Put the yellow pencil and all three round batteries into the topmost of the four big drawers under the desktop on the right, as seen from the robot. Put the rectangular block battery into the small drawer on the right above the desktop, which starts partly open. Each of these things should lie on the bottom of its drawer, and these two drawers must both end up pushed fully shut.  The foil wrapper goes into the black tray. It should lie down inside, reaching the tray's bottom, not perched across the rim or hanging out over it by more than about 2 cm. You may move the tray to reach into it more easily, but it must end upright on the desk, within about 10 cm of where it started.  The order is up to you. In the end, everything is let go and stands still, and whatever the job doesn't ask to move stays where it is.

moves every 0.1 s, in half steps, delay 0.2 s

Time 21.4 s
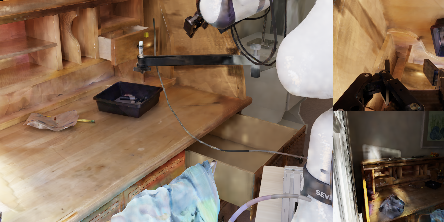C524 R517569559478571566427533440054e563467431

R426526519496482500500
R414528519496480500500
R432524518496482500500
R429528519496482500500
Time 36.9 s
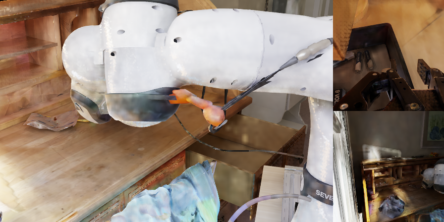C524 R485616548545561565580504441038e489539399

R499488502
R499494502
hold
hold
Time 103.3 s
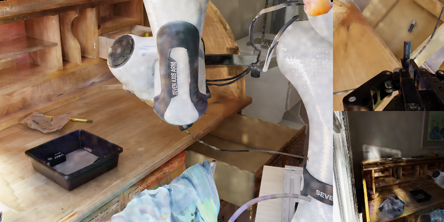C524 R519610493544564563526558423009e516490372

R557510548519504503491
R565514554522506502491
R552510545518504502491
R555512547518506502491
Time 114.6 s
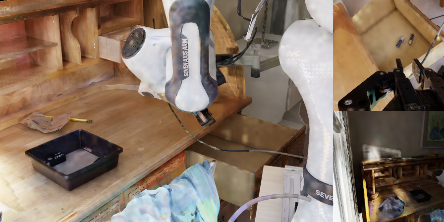C524 R524611491549572550539533414023e523478386

R401480477465474506500
R395482476464472508500
R404482479470474507500
R398482478469474508500
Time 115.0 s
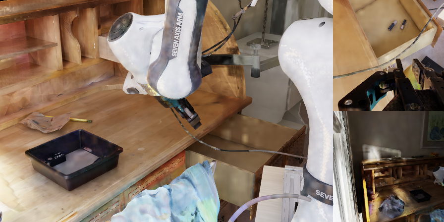C524 R514610485544580541548518414023e531472394

R394484480466472512500
R405484489471476512500
R399482490471474515500
R396482488470470517500
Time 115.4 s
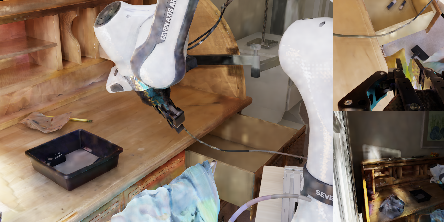C524 R501610478537587532559505420023e537469401

R407484493476474515500
R402484494475472517500
R397488494475468520500
R409488501481472519500
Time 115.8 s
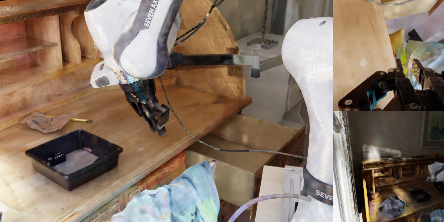C524 R490611473528593523568497427023e539468405

R404492503482470521500
R396496503481468523500
R408496508483472523500
R404504513484470521500
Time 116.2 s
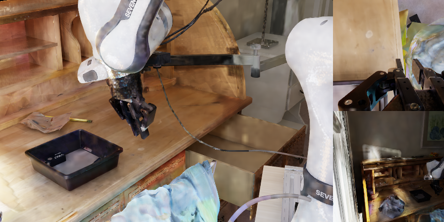C524 R481611468519597514576495435023e538468406

R402514516485468519500
R412518520489472517500
R418528528494474513500
R427534532498478511500
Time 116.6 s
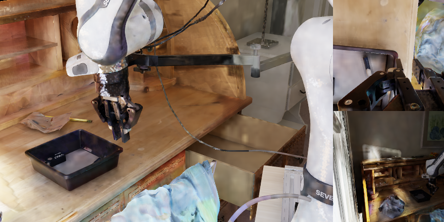C524 R470611464508600503584495446023e535470408

R434536534499480509500
R441536536502484508500
R453528537503488507500
R459526538506490506500
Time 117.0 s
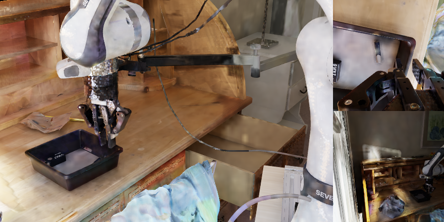C524 R463615464504600498588496453023e530473408

R464524539506492506500
R465524537506494506500
R466526538507494504500
R467526536507494504500
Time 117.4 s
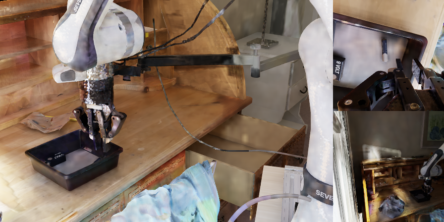C524 R460618464503600497589496455023e526475409

R467528536507494504500
R470524536507494504500
R473520535507494504500
R475514536507496504500
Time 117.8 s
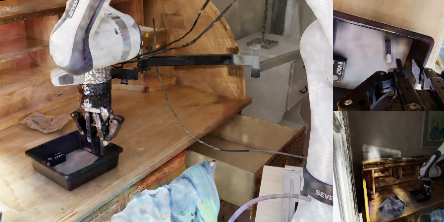C524 R459620465503600497590496456023e524476409

R476512534507496504500
R477510533507496504500
R478510531507496504500
R481510526505496503500
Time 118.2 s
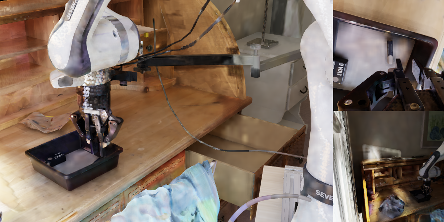C524 R458620466502600498590497457023e522478409

R488508519
R492506509
R496502502
hold
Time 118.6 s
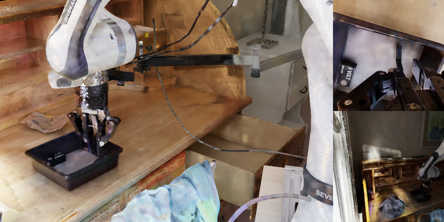C524 R456622469501600500591499458023e521479410

R499496497
R502496497
R502496497
R504496498
R504496498
R504496498
R504496498
R504496498
R504496498
R504496498
R504496498
R504498498
R504498498
hold
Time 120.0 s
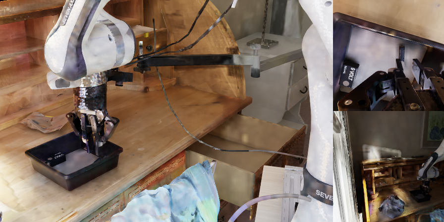C524 R455622469501600500591499458023e520479410

hold
hold
hold
hold
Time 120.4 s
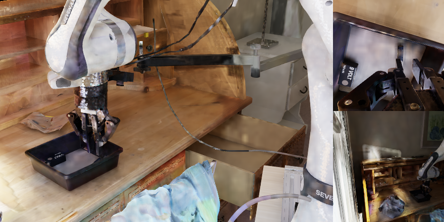C524 R456622469501600500591499458023e521479410

R498506503
R495510504
R491516506
R491516506
R491522506
R491528506
R490532505
R488536507
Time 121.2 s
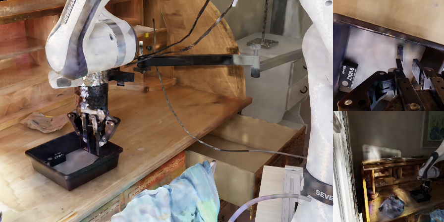C524 R456622469500600499591499458023e520479410

R488536507
R487538509
R487532509
R485530509
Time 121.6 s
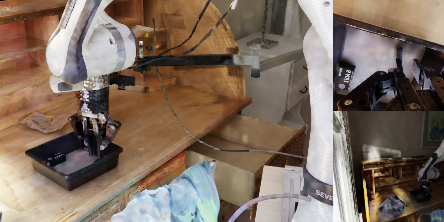C524 R457625469501600499591499458023e519481410

R485528509
R485528509
R485528509
R485528509
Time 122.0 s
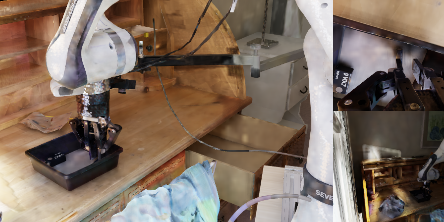C524 R457627468501600499591499458023e518481410

R485526509
R483526508
R483524508
R483524508
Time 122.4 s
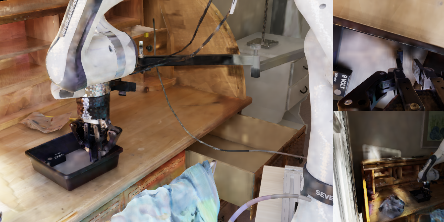C524 R457628468501600499591499458023e517482411

R485524509
R485524509
R485524509
R485522509
